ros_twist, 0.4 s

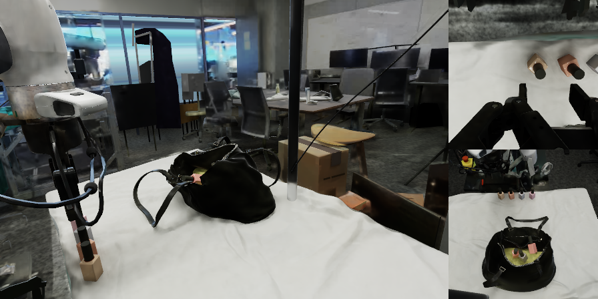R 313 31 160, -1 0 -100, 0 100 0, 50. Camera 322 -468 395, 51 80 -32, 83 -55 -5

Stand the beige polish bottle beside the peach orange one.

twist: {linear: {x: -0.001, y: -0.001, z: 0.000}, angular: {x: 0.00, y: 0.00, z: 0.00}}
gripper: {position: 0.050}
